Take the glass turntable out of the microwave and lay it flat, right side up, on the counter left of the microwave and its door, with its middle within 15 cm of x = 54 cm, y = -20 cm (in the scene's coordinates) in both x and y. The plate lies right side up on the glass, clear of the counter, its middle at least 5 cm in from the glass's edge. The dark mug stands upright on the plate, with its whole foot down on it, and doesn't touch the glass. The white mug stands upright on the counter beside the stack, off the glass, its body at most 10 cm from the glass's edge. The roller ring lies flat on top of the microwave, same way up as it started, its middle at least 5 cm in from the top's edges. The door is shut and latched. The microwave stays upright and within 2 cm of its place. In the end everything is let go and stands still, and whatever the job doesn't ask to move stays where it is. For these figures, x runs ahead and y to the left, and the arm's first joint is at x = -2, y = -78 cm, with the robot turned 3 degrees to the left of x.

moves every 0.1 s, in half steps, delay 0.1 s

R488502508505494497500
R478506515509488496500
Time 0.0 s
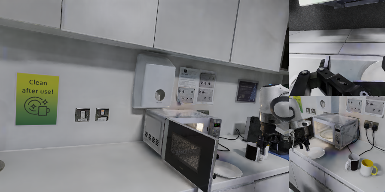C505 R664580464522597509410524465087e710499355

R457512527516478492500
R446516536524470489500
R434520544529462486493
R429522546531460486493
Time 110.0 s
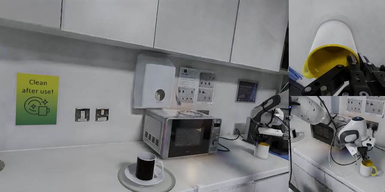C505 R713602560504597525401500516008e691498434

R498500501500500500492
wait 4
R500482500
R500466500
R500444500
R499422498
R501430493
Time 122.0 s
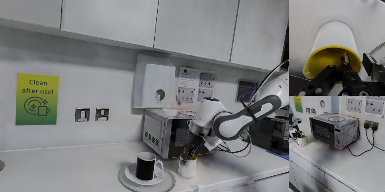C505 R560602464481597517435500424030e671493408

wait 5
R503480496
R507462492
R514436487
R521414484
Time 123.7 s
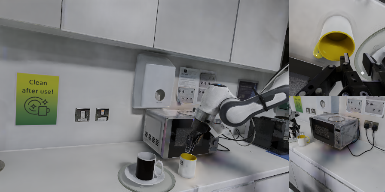C505 R562585462480596520434502425030e679489401

R504494489495496498500
R502494495
R501494497
R502496499
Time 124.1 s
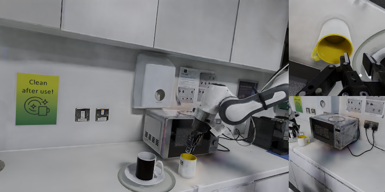C505 R563585461481597517435500424030e679489401

hold
hold
hold
hold
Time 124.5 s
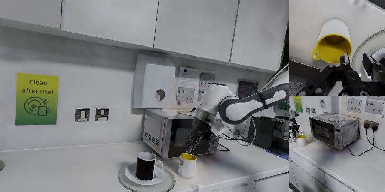C505 R563585461481597517436500424030e679489401

hold
hold
hold
hold
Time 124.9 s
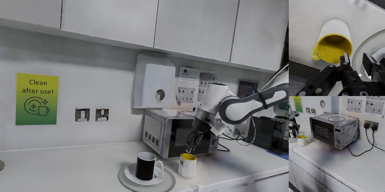C505 R563585461481597517435500424030e679489401

hold
hold
hold
hold
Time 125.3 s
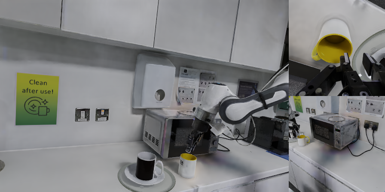C505 R563585461481597517435500424030e679489401

hold
hold
hold
hold
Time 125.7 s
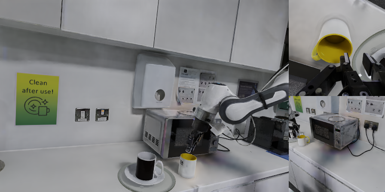C505 R563585461481597517435500424030e679489401

done
